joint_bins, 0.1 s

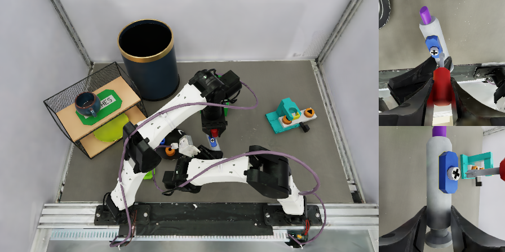R joints 79 119 84 -79 67 58, 195 -38 116, 86 -32 -38, 12 -61 78, 32. L joints -52 123 134 -92 -1 -54, 236 -30 206, 10 -11 -99, 3 -99 12, 22. Camera -157 31 965, 48 3 -87, 1 -100 -3

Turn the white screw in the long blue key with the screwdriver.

128 128 128 129 128 128 0 127 130 130 128 128 143 0
